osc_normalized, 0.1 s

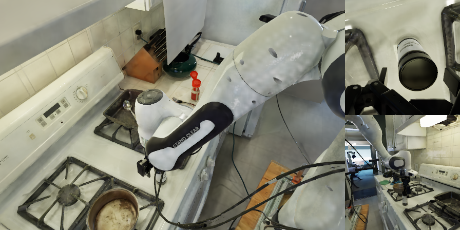R 457 91 71, 0 0 -100, 7 100 0, 83. Camera 151 396 783, 43 -56 -71, -79 -61 0

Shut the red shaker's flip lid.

[0.005, -0.012, 0.089, -0.001, 0.001, -0.003, -0.87]
